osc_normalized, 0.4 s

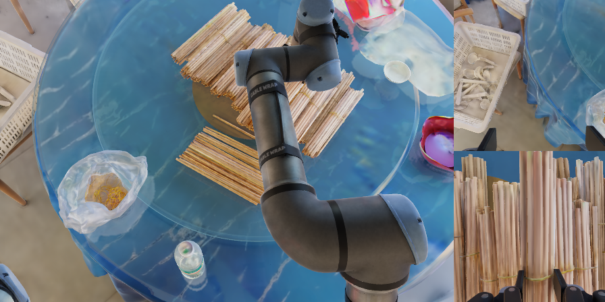R 807 -300 147, 14 -1 -99, -44 -90 -5, 33. L 374 455 405, 49 3 -87, 0 -100 -3, 88. Camera 61 -241 1223, 41 8 -91, 19 -98 0

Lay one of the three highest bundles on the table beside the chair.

[-0.073, -0.082, -0.002, 0.003, 0.011, 0.000, 1.00, 0.000, 0.000, 0.000, 0.000, 0.000, 0.000, -1.00]
